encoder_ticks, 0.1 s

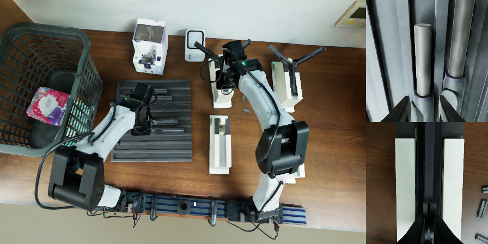R joints 16 120 101 -52 3 9, 470 -121 120, 34 4 -94, 13 -99 0, 9. L joints -14 94 58 -50 0 -110, 280 180 67, 7 -2 -100, 99 10 7, 24. Camera 51 20 897, 30 2 -95, 7 -100 1
2226,3409,3202,1451,2086,2152,9,1884,3113,2713,1475,2043,797,24

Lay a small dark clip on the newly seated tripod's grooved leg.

2226,3420,3207,1448,2082,2153,0,1884,3113,2713,1475,2043,797,24
